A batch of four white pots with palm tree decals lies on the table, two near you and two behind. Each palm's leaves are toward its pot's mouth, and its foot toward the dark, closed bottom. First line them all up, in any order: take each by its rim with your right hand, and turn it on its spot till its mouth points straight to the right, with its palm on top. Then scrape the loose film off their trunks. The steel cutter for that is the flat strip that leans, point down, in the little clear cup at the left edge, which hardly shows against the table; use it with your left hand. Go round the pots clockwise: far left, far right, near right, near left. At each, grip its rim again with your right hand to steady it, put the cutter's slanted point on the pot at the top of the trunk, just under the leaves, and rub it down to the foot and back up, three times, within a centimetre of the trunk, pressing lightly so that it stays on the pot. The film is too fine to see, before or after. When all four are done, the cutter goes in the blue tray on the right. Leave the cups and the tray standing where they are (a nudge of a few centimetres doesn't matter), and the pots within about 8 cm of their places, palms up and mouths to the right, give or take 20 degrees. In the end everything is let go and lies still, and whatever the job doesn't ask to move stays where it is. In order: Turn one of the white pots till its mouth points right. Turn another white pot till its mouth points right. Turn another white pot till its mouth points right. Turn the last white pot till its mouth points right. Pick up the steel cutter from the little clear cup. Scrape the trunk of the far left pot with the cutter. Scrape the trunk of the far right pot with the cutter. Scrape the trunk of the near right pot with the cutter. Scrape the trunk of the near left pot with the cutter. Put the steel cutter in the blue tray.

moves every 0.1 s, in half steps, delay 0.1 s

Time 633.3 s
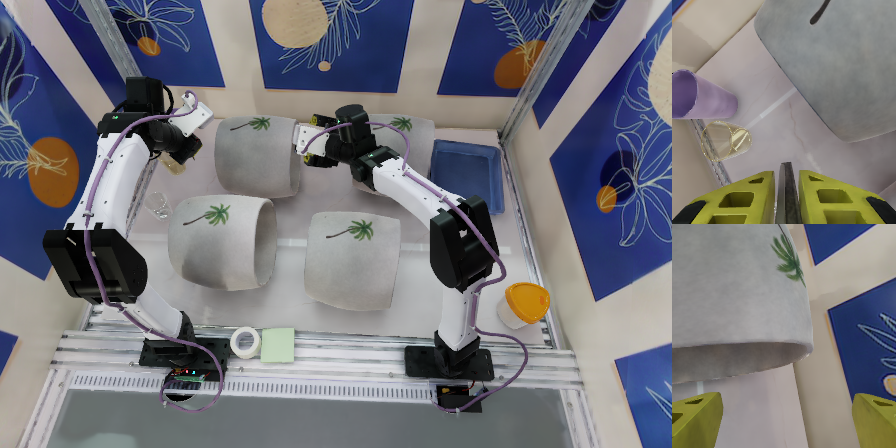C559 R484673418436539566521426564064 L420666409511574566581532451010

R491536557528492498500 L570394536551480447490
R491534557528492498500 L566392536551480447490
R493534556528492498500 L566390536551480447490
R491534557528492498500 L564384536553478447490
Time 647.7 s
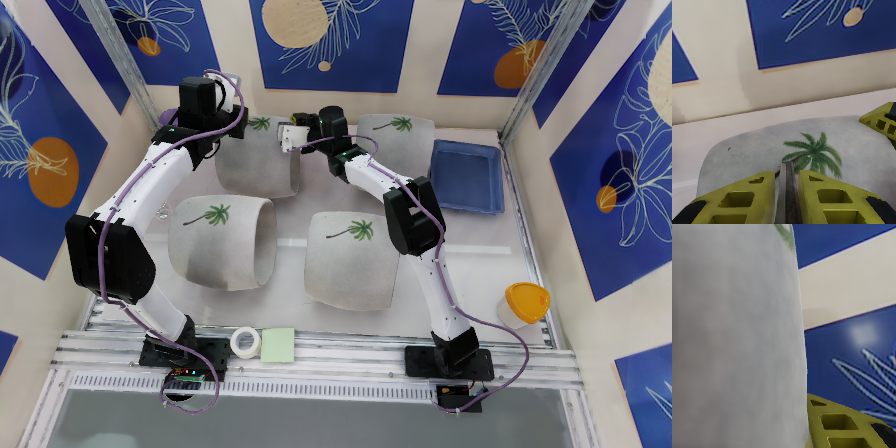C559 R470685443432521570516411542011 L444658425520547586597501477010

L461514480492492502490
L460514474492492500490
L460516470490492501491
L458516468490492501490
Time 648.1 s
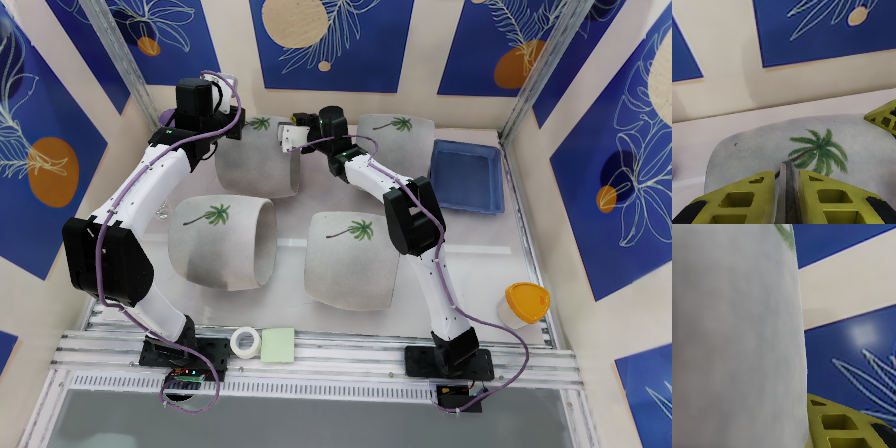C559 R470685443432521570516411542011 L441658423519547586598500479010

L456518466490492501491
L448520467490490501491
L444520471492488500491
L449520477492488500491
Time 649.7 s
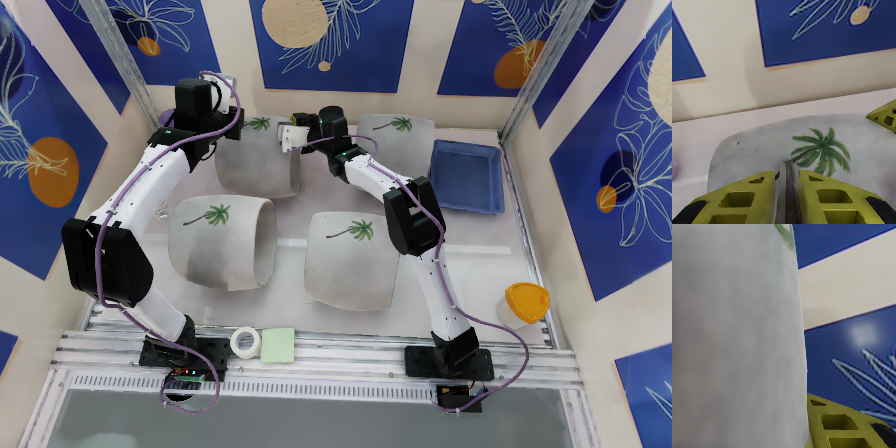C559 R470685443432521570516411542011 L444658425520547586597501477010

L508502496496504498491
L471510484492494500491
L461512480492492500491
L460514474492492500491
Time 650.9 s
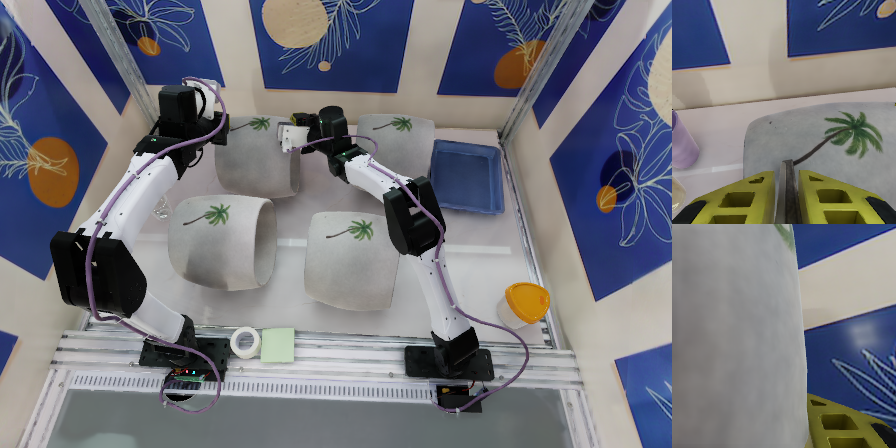C559 R470685443432521570516411542011 L432659420512548587599501486010

L537492488500514494491
L547490487500516494491
L552486499502516494491
L559484511502516494491
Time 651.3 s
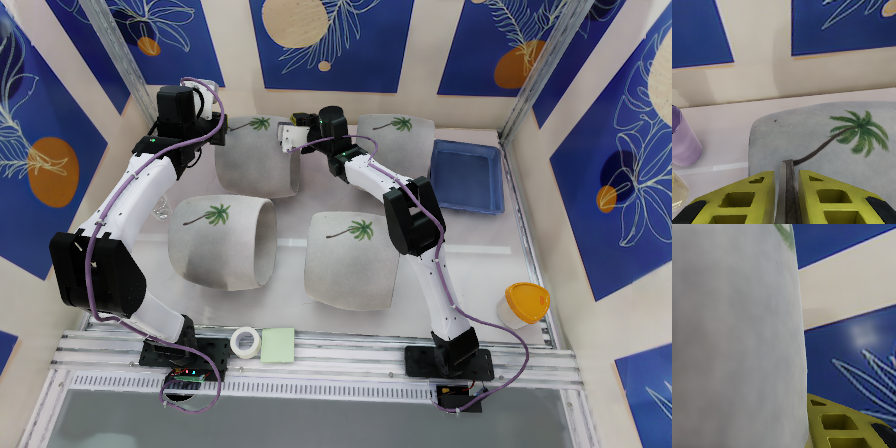C559 R470685443432521570516411542011 L433659420513547587599501485010

L563484518502518494491
L564486526500516494491
L560490527500516496491
L560494525498516496491
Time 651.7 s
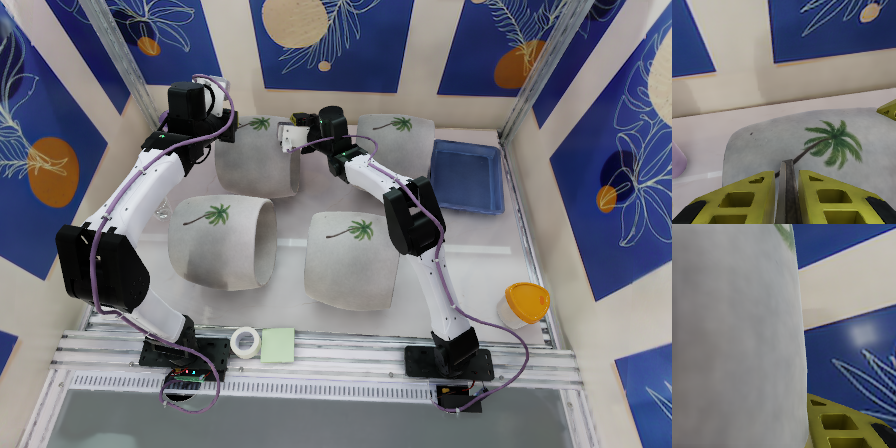C559 R470685443432521570516411542011 L440658423518547587598501480010

L553494517498514496491
L549496511498514494491
L534492504498510494491
L522490503500508496491
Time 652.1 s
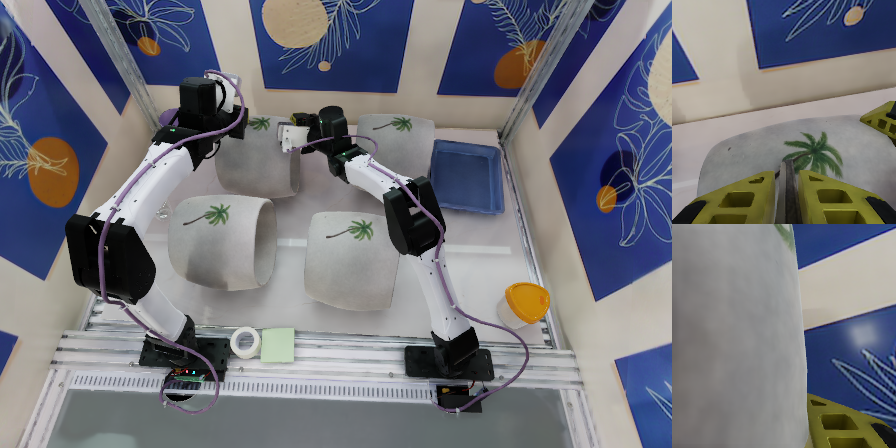C559 R470685443432521570516411542011 L444658425520547586597501477010

L508482500504504496491
L496472496508500496491
R510498493500500500540 L496460494510500495491
R515496489500500500540 L498452492512502493491
R519492485498500502540 L501444490514502493491
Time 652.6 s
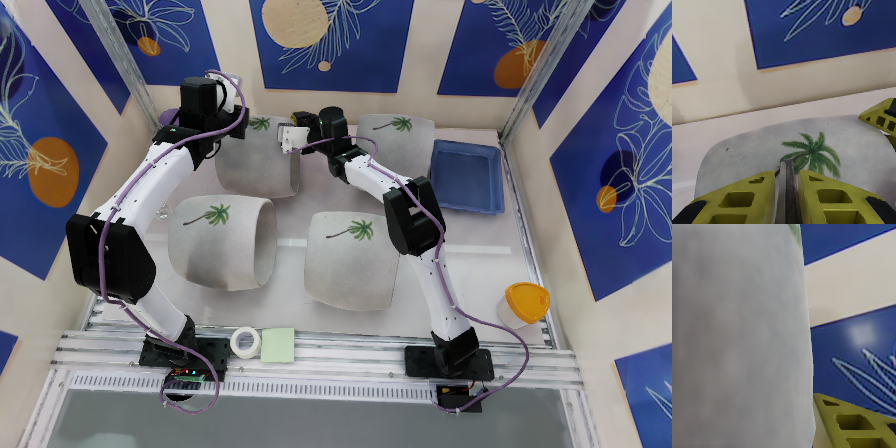C559 R471688442433522571514410541048 L445658425520547586597501476010

R519472485498498506516 L501438490516502493491
R519472483496498504509 L501436490516502493491
R517468483494498506500 L502436492516502493491
R519464483494498506500 L504436494516502493491
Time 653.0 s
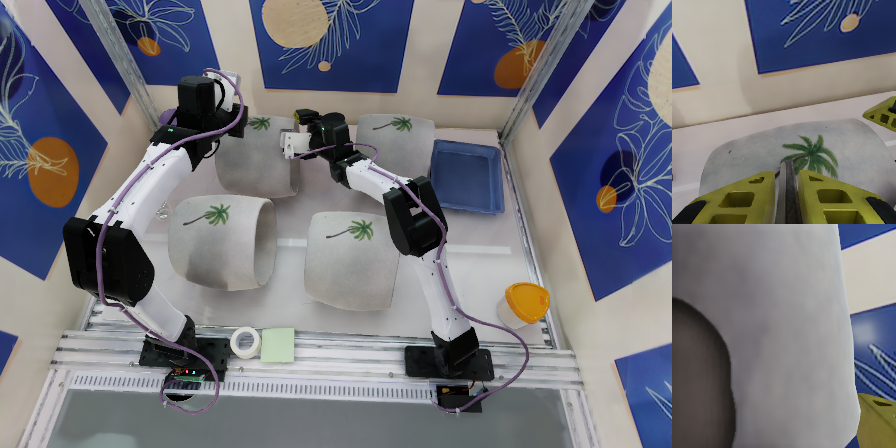C559 R472689441433522571513410540063 L444656424521545587597501476010

R521460483496498506500 L504434494516502493491
R521456487496498508500 L502434494516502493491
R517452489498498508500 L502434494516502493491
R514450493499498510500 L502434494516502493491
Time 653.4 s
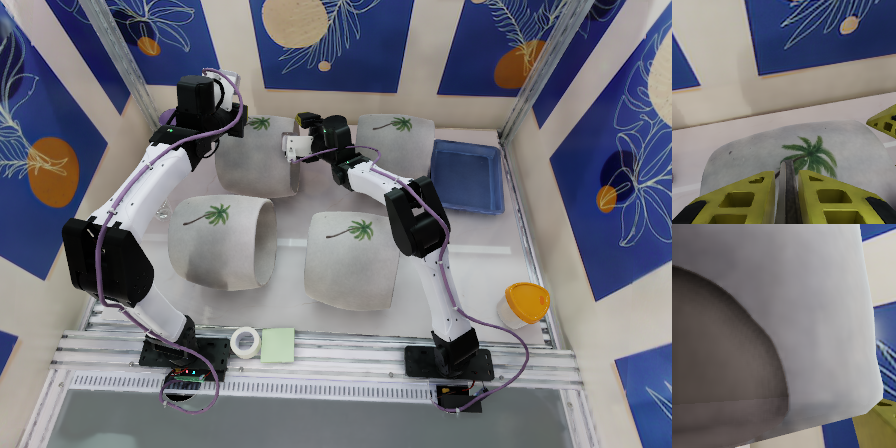C559 R473690439434524571512410542063 L444655424521545587597501477010

R512448493499498510500 L502436494516502493491
R512448493499498510500 L502438496516502493491
R512448493499498510500 L504438496516502493491
R510448493499498510500 L504444496514502493491
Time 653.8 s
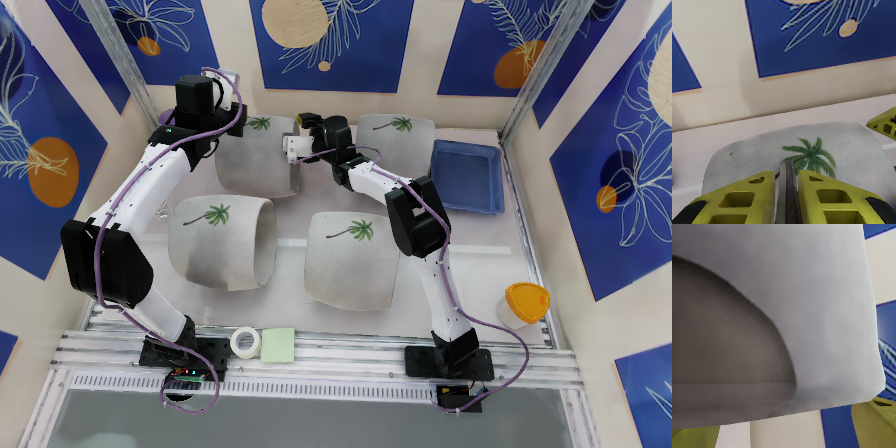C559 R475689440434524571513410542063 L444651423521542588597501477010

R504450494499496510500 L502456500510502495491
R496462492498496508500 L502478502506502496491
R489482491498494504500 L504498502
R490500495 L502512502
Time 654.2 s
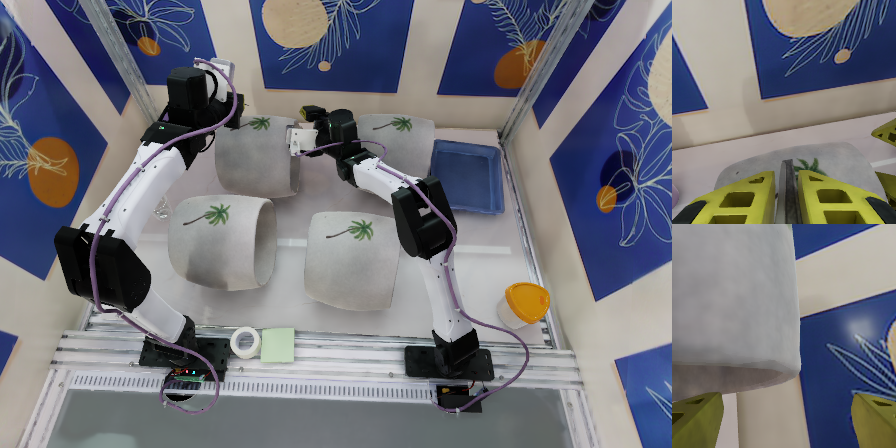C559 R476683439433521571516410541063 L444646423522537590597501476010

R492504496 L502512502
R494500498 L500514502
R496498502 L500514500
R496498502 L498514502
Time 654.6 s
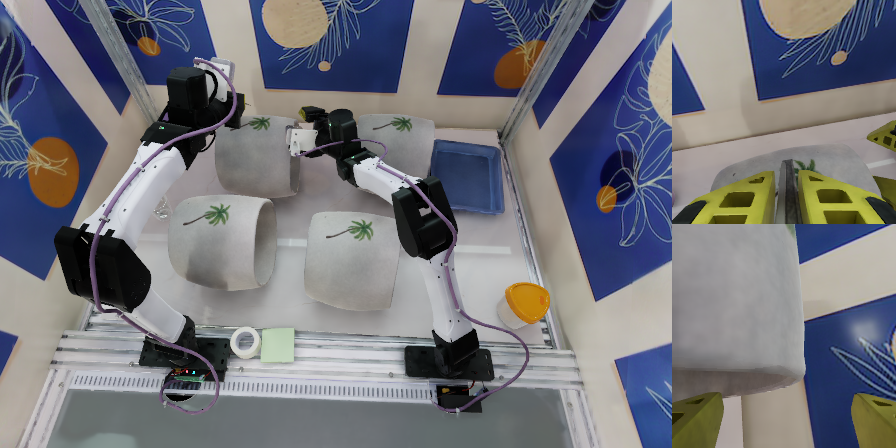C559 R476684439432522570515411543063 L445646423523537590597500475010

R498498504 L498514502
R498498504 L498514502
L498514500
R498504502 L498514500
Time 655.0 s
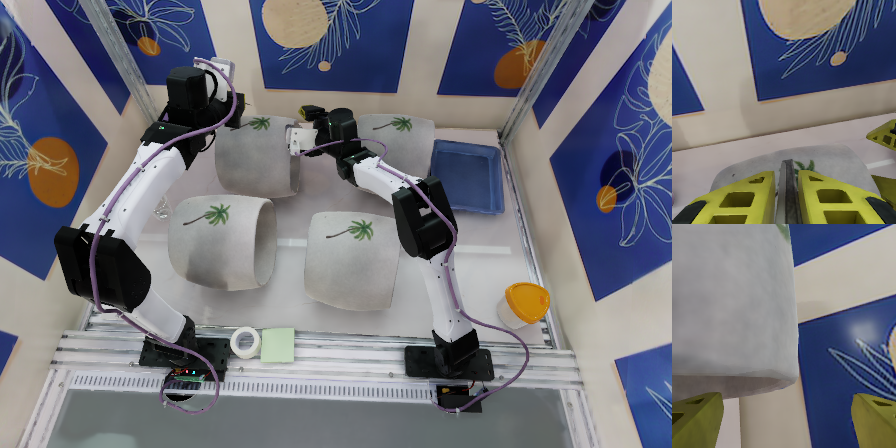C559 R475683439432521570516411542063 L445646423523537590597500475010

R500508502 L498512500
R500508502 L498508500
R500508502 L500506500
R500508502 L500506500
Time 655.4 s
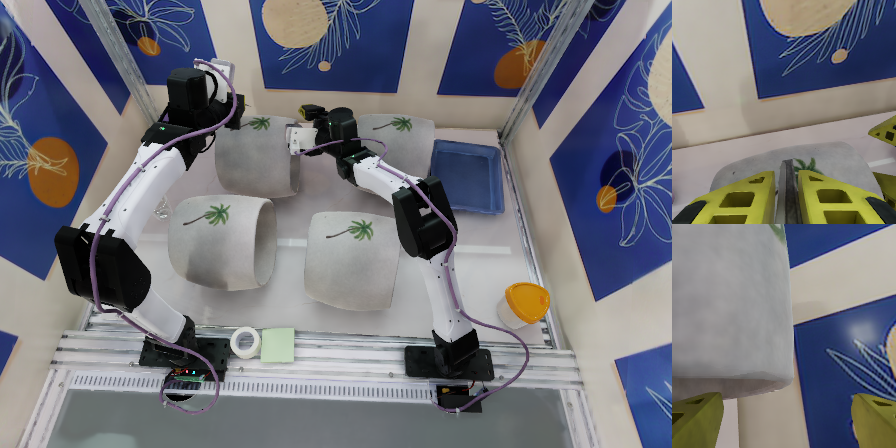C559 R475683439432521570516411542063 L445647423523537590597500476010

R500508502 L500506500
R500508502
R500508500
R500508500
R510504495 L500498502
R519500489 L500494502
R541484482498500500500 L512478501500502500491
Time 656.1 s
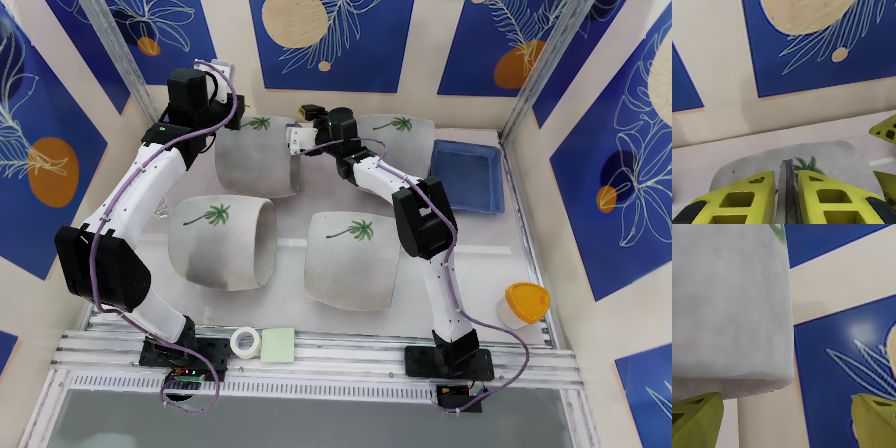C559 R476685438432523570515411543063 L445647423523538590597500476010

R561462474 L524464503500504500491
R561436478 L526460502
R565402484504498506500 L538466504500506500491
R563398484502496506500 L556484501498510500491
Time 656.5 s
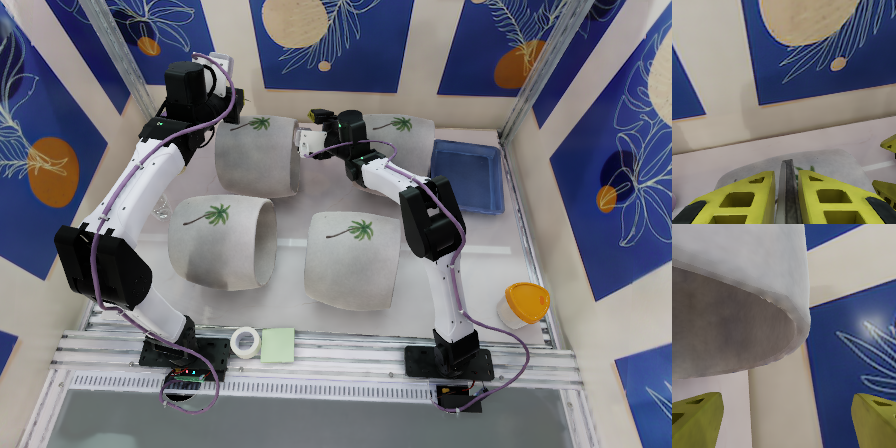C559 R484681438433523571516411544063 L445641424523535591597500475010

R567414482494494504500 L568494502496512502491
R551440483492496502500 L554500503496510502491
R555446487492494502500 L552496501496508502491
R559442489492494502500 L554492501498508500491
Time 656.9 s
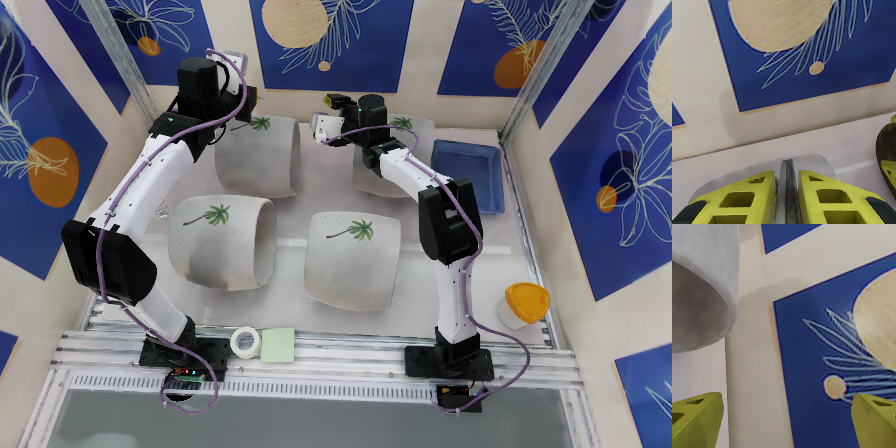C559 R494673438432524569517413547063 L454642424529536588595499469010

R570430490492492504500 L566488502500510500491
R559430489496496504500 L556492501500508500491
R563430488498494506500 L552494503500508500491
R565440486498492504500 L552492503500508500491
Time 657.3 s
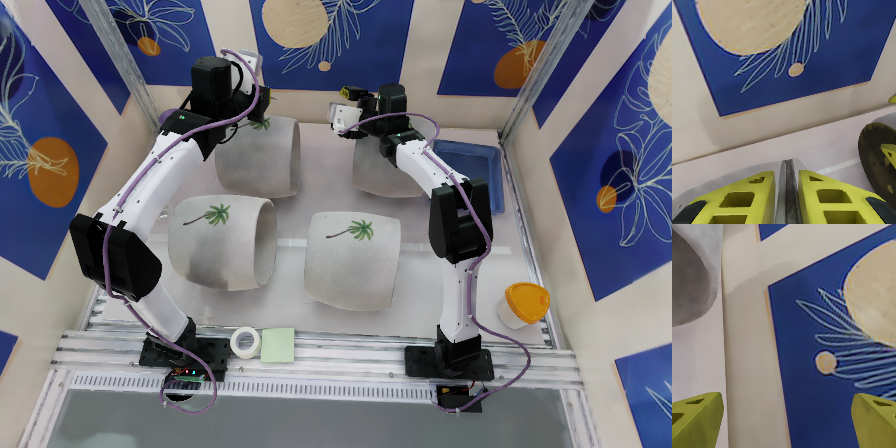C559 R505668441432525569518415549063 L462642424534536587593499464010

R573446488496490504500 L562488504502508500491
R559452487498492504500 L554486503502508500491
R565454486498494504500 L554488501502508500491
R563456484498492504500 L554488503504506500491
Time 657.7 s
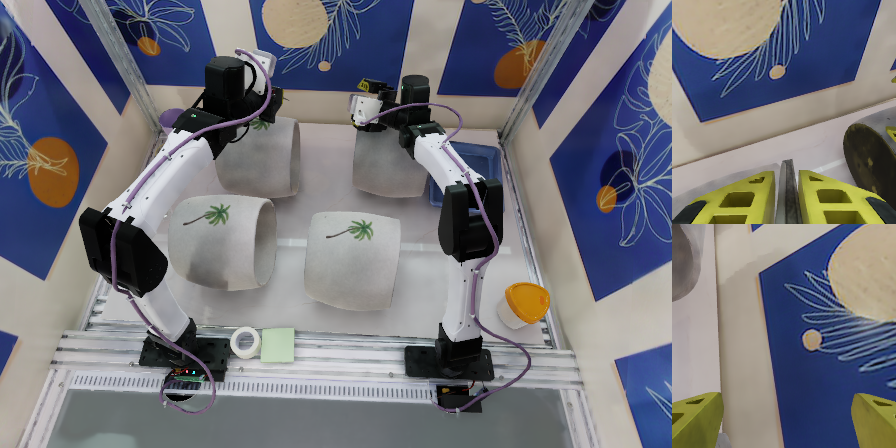C559 R517666443431526568520417552063 L469642424538536585591499459010

R573454484498490504500 L564488502504508500491
R557456483500492502500 L554488503504506500491
R565464484498492502500 L552486505504506500491
R563474482496490504500 L552484505506506498491
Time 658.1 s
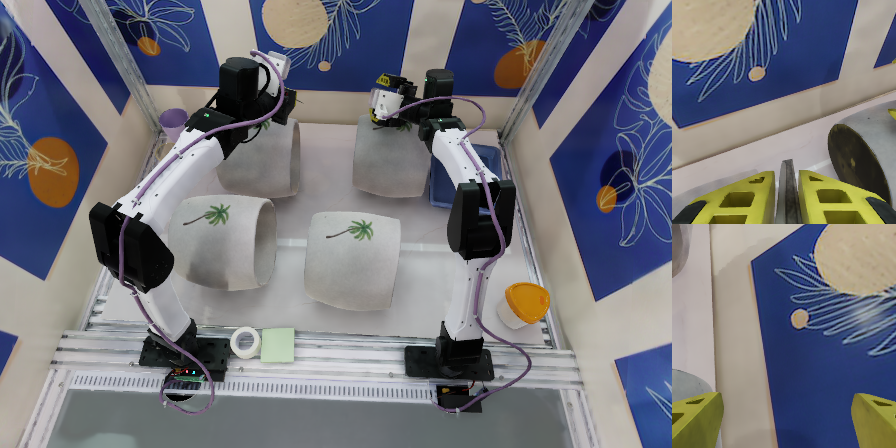C559 R528663444431525567521417552063 L476643424542537583589498455010

R571476484494490504500 L562484504508508498491
R555484485494492504500 L554486503506506498491
R559496487492492504500 L558484505508506498491
R561512486490490505500 L558480507508506498491
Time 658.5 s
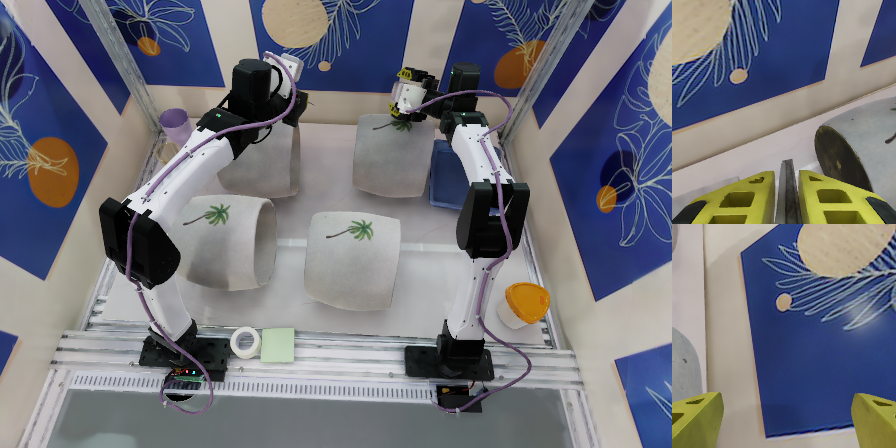C559 R539658444429523567522417551063 L483645423546537581587498452010

R571518488488490505500 L566478504510508495491
R556524493488492505500 L554480505508506498491
R560536493486492505500 L554482503508506498491
R560544491484490505500 L558482505508506496491
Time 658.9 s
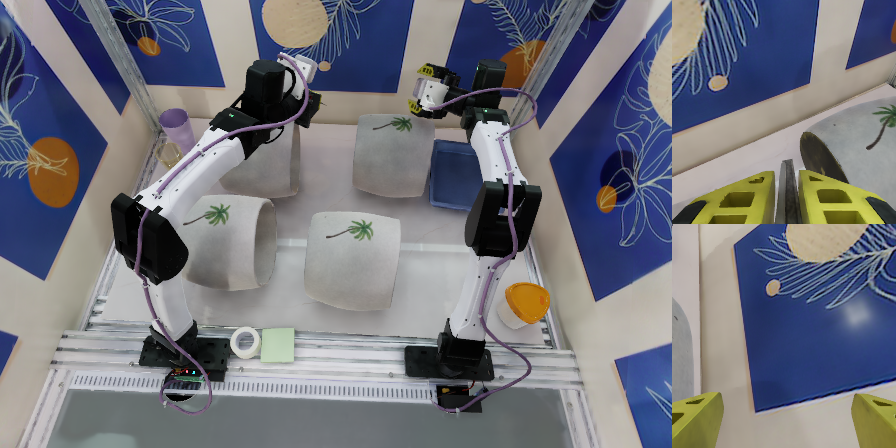C559 R552657444428521566522417551063 L491645424550535579585498448010

R570544492484490507500 L568484504510508495491
R554538491486492507500 L558486503508506498491
R557546489484492507500 L560486503508508498491
R555552487484490509500 L562484502510508495491
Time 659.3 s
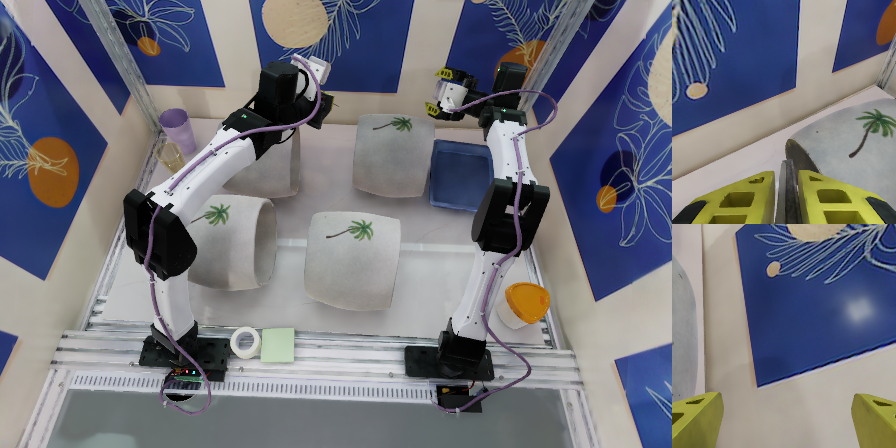C559 R563659444427522565523418552063 L498646424553534578583498444010

R565558488484490509500 L572484502510510495491
R547554487484492509500 L562488498508508496491
R543568485485492511500 L570490498508510498491
R529578484485488511500 L574490498510510495491
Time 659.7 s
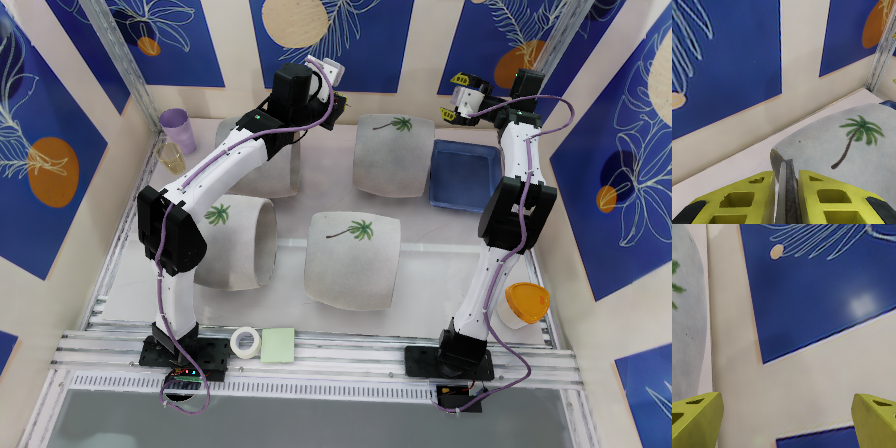C559 R573664444426521564524419554063 L506647424557533576580498440010

R525590485485486511500 L580490499510512495491
R517588487483488511500 L570492496510510495491
R505580490482490509500 L560498499508508498491
R489564491486492509500 L552500503506506498491
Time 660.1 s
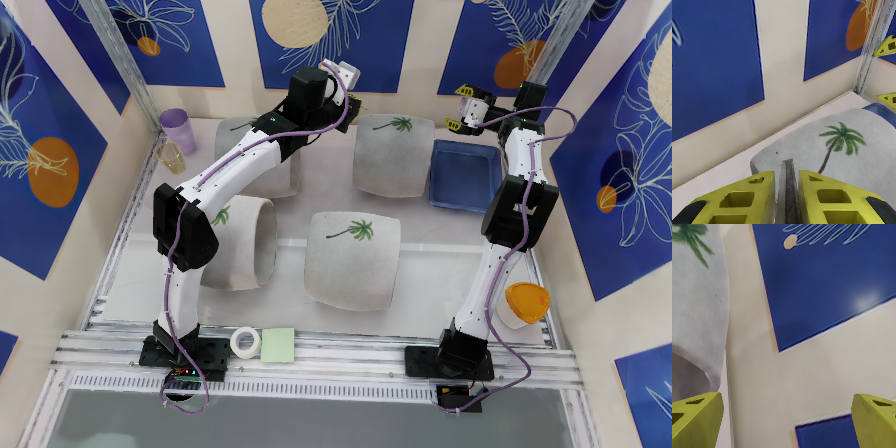C559 R577674444424522561523421557063 L514649423560532574578498437010

R477556491488490509500 L550498505506506498491
R478558493488492509500 L548498503506506500491
R478558495488492509500 L544500499506506500491
R476558495486492509500 L540498498504506500491
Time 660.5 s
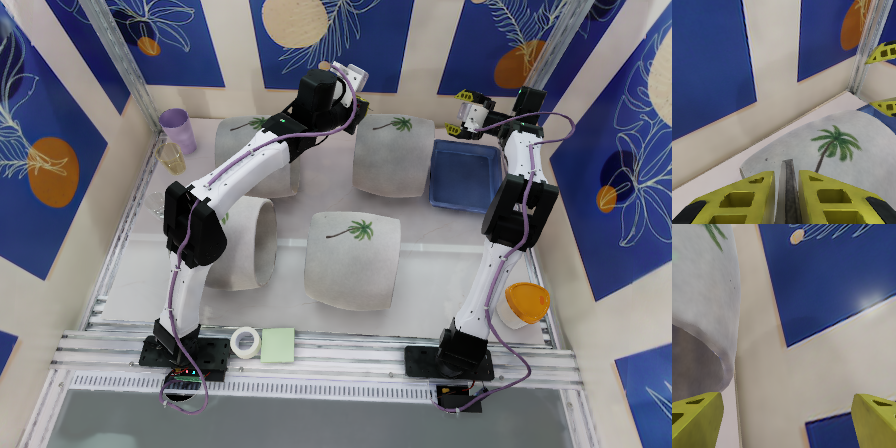C559 R576676444424522561523421557063 L518651425561531573577498436010

R474558496486492509500 L538498498504506500491
R474556494486492509500 L536498498504506500490
R476554493486492509500 L536502496504506500491
R478552493486494509500 L536504494502506500491
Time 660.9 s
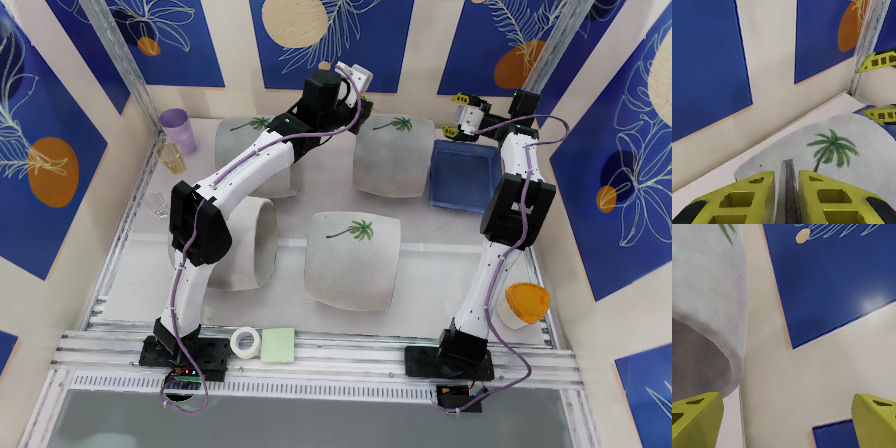C559 R574679445423522560522421558063 L520652426562531572577498436010

R480548493486494509500 L534500494504506500491
R481546491486494509500 L530496492504506500490
R483540491486494509500 L528492492504504500490
R485540491486494509500 L526490493504504500490
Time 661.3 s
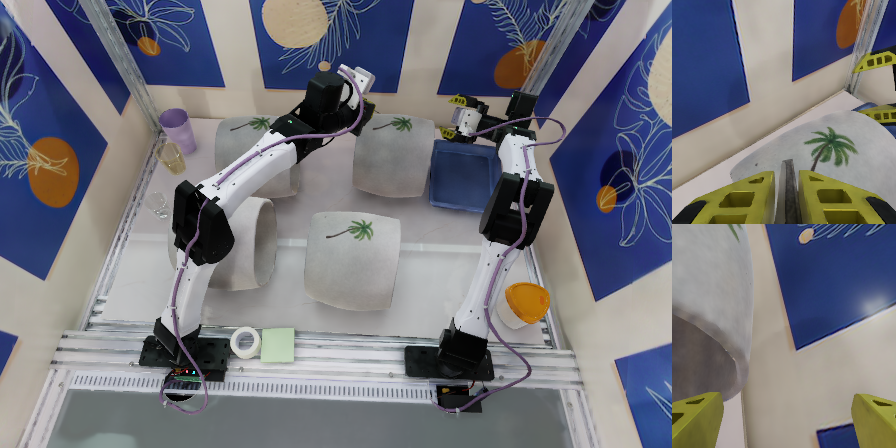C559 R574680445423522559522421557063 L521653426562531572576498435010

R485540491484494509500 L526490493504504500490
R485540491484494509500 L524494493
R487536491486496509500 L520500493
R489526491488498507500 L512504497
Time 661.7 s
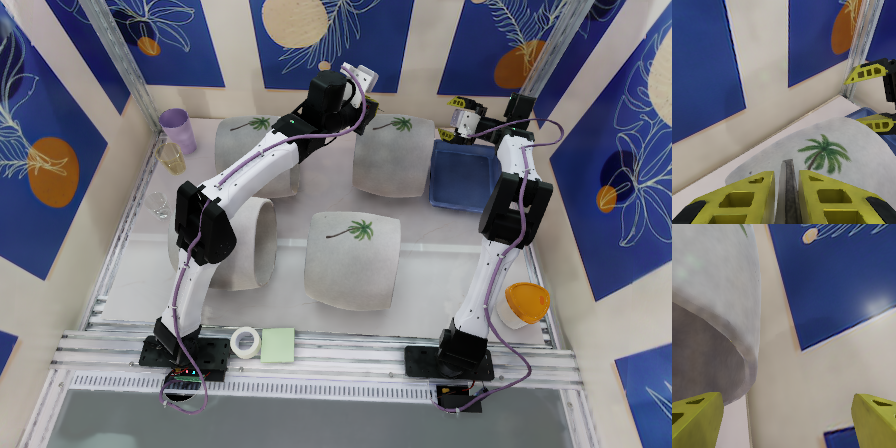C559 R573685445421522557523424561063 L524651425564529571575498434010

R494512492492498504500 L502504502
R498498498 L496502502
R500496498 L494502502
R500496500 L496502500
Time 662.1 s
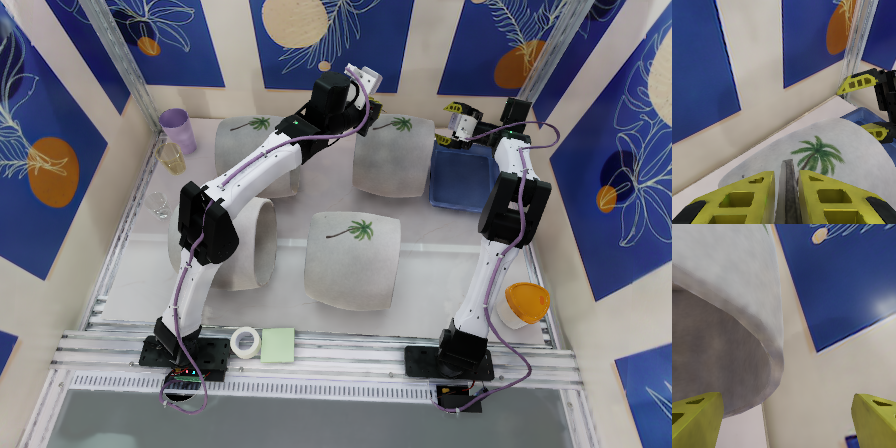C559 R572686444420522556524426563063 L525651425564529571575499433010

R502494500 L496502500
R502494500 L496502500
R502494502
R502494502
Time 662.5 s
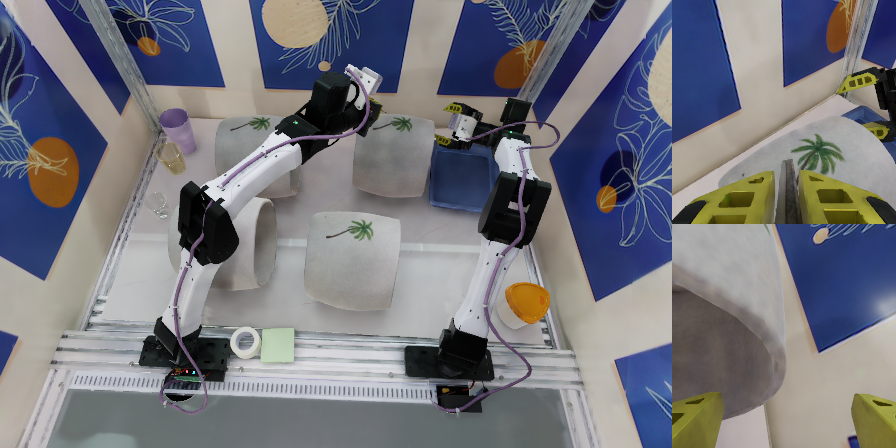C559 R572686444420522556524427564063 L525652424564530571575499433010

R502492502
R502494502
R500496502
hold
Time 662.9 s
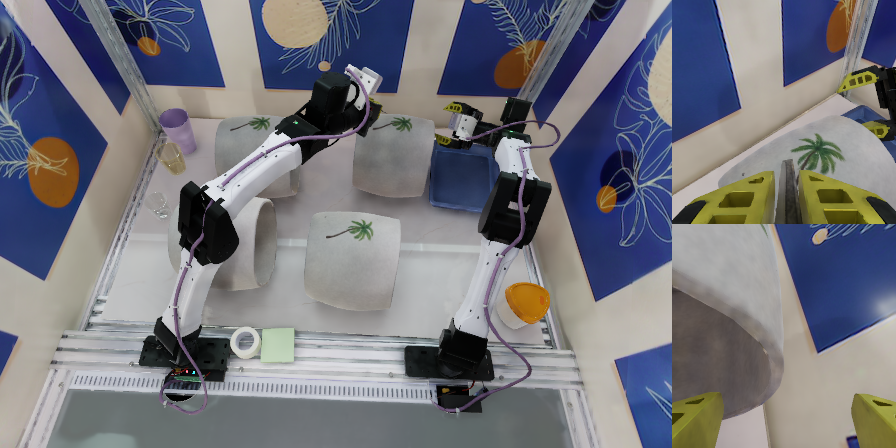C559 R572686444420522556524426563063 L525652424564530571575499433010

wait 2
R492500504 L506496502502502498490
R484502507 L516492503
R475506509 L524494505504504498490
R469508514 L530498506
R473512514502502500500 L532510502
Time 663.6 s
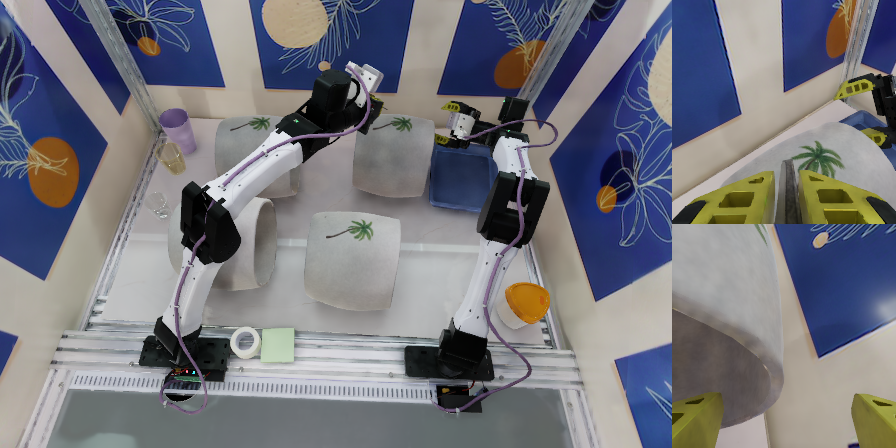C559 R568685445419522555523426564063 L526649426564527572575500433010

R481516513 L532516498500504500490
R491520511500506500500 L530516494
R493518512502508498500 L524516495498504502490
R491520513502508498500 L520516495
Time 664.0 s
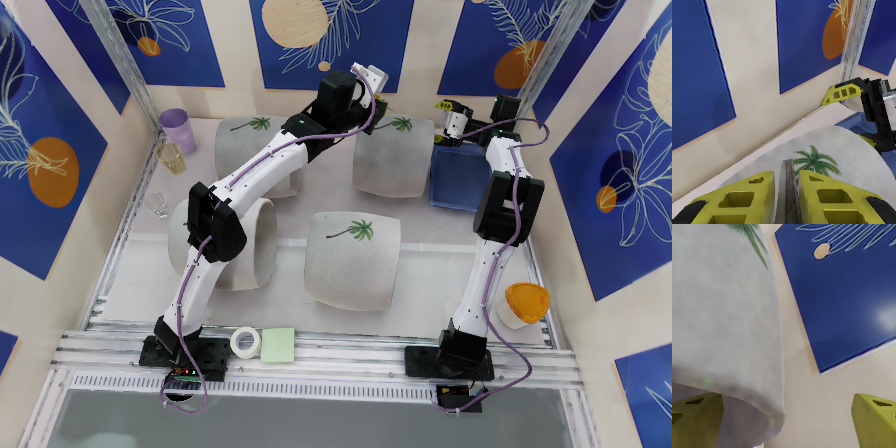C559 R565686445418520554524426564063 L529651426565528571574500432010

R487518513502508498500 L518520495496504502490
R491512513502506496500 L516520495
R497510510502506496500 L516520495
R505508510502508496500 L516516495
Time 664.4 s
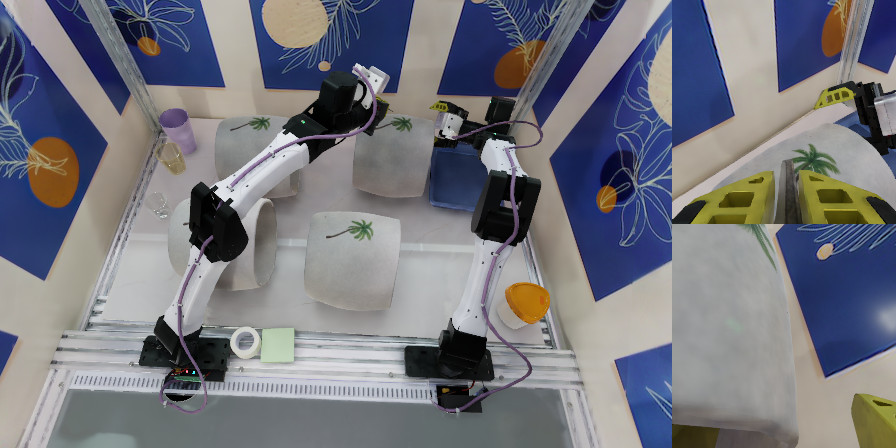C559 R562687446418520553524427564063 L529653426565529570574500432010

R509508510502508496500 L516512495
R507508510502508496500 L516510497
R507508510502508496500 L516510495
R506508508502506496500 L514508495
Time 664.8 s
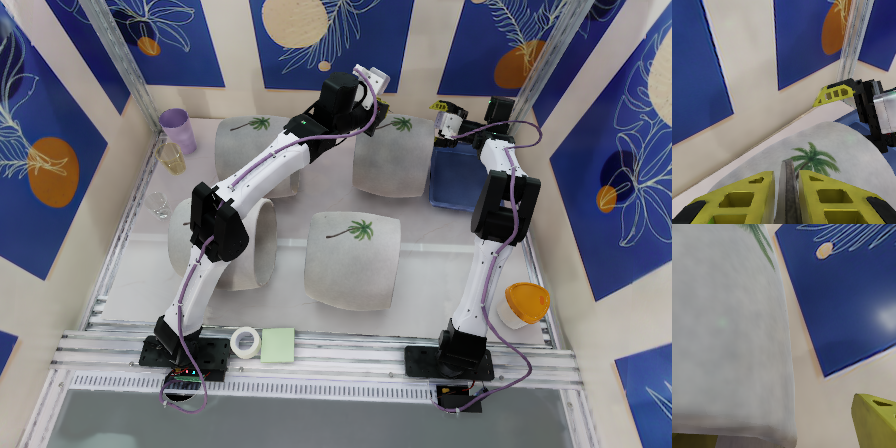C559 R563687447419520555524426563063 L530653426565529570574500432010

R504508504 L508506496
R502506502
R500504500 L500496500
L498496502
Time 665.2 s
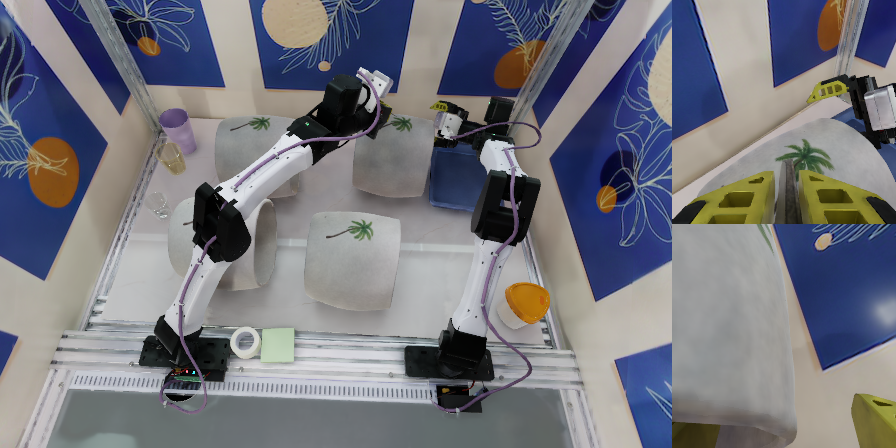C559 R563688447420521556524426562063 L531654425565530569573500432010

L498496502
L500496502
hold
hold
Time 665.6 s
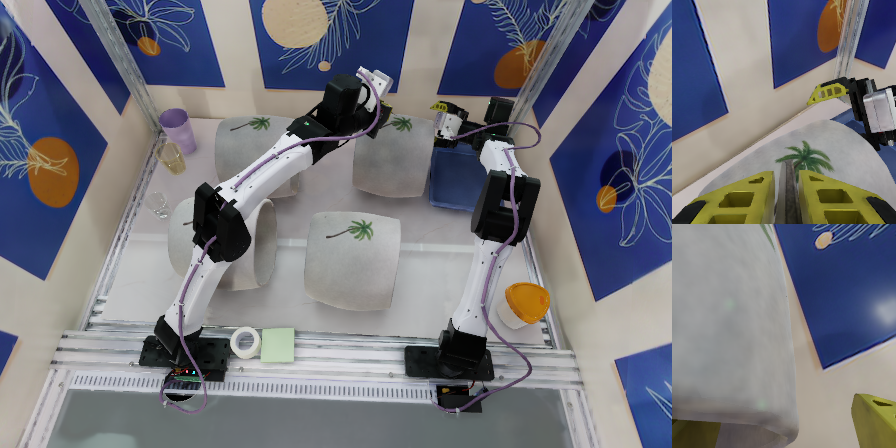C559 R564688447420521557524426562063 L531653425565529570573500432010

hold
L500504500
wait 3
R498498498500500500460
R500498498500500500460
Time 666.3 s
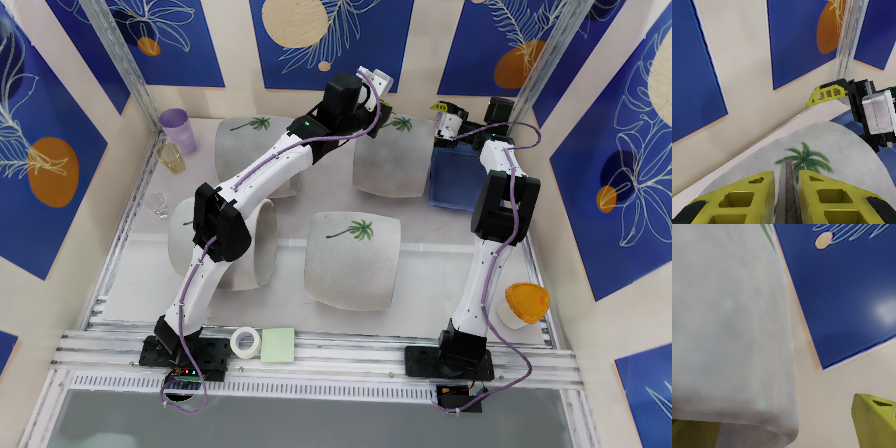C559 R563688447420521556524426562035 L531654425566529569573499431010

R500498498500500500460
R500496500500500500475
R500496500500500500488
R500496500500500500491
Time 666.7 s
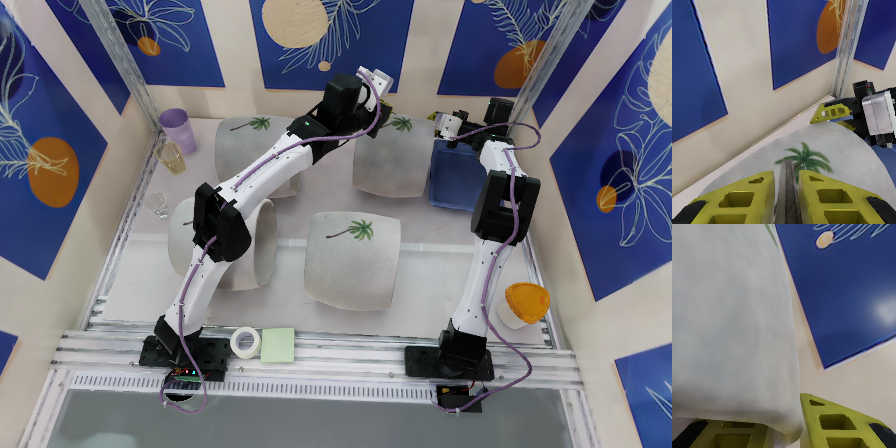C559 R563688447420521556524426563010 L531654425566529569573499431010

R500496500500500500491
R500496500500500500491
R498500498
R500502498
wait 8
L500508500
L500514498498500502490
L500518498
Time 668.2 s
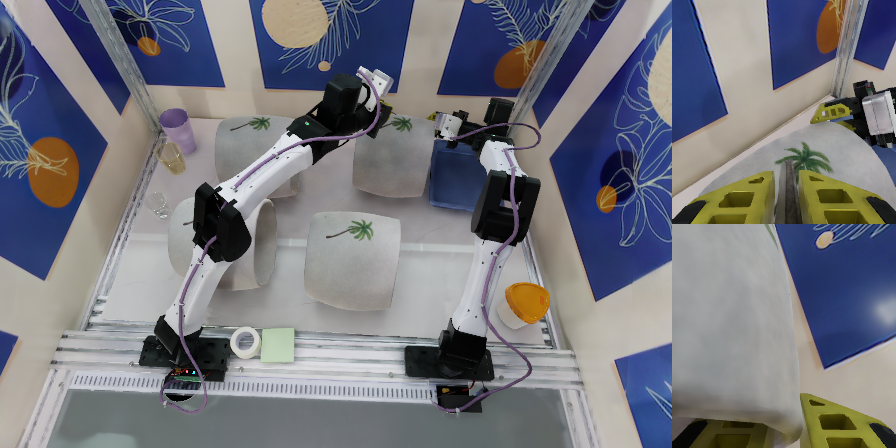C559 R564688447420521556525426562010 L531655425565531569573499431010

L502516498
L502512498498500502490
L502504498
L504502498
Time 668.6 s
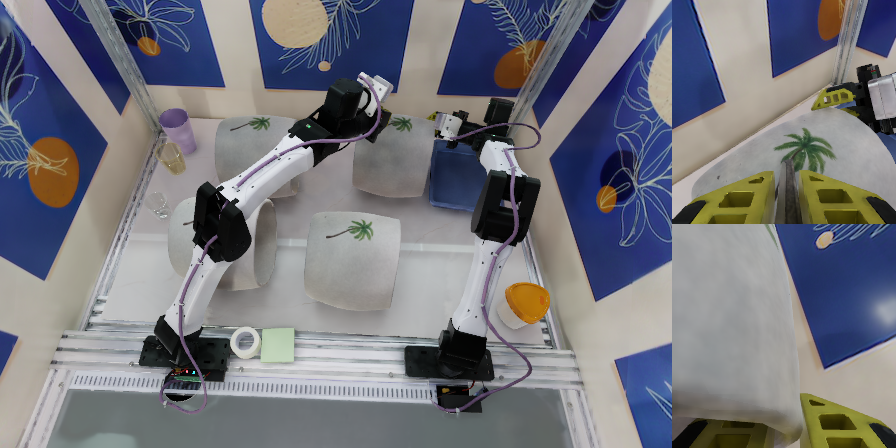C559 R564688447420521556525426562010 L531658425565533569573499431010

L504508498500500500490
L504508498
L506506498
L506508498500500500490
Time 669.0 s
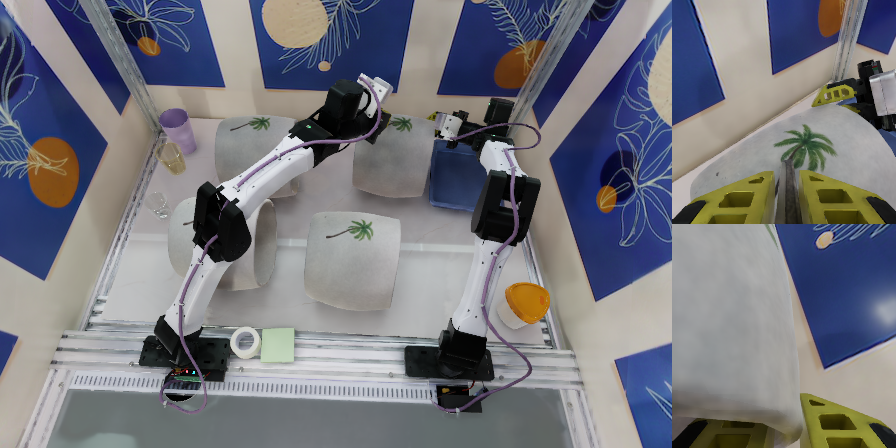C559 R564688447420521556525426562010 L531659425565534568573499431010

L506512498
L506516498498500502490
L506520500
L506522500
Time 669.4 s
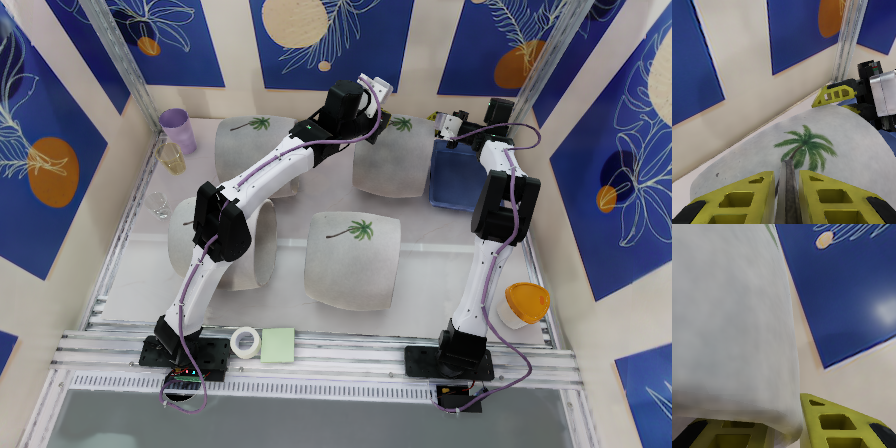C559 R564688447420521556525426562010 L531659425565534568573499431010

L506526500496500504490
L506530500496500504490
L506534500496500504490
L506538500494500506490
L508542500494500506490
L506546500494500506490
L500500500500500500490
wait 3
